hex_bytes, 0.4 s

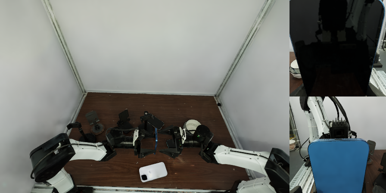R 89 625 309, -100 1 1, 1 2 100, 88. L 54 657 311, 100 -1 -4, -4 -1 -100, 71. Camera 876, 1 72 69, 100 -2 0

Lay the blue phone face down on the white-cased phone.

8008008008008008000027F17FF8978008008005AE
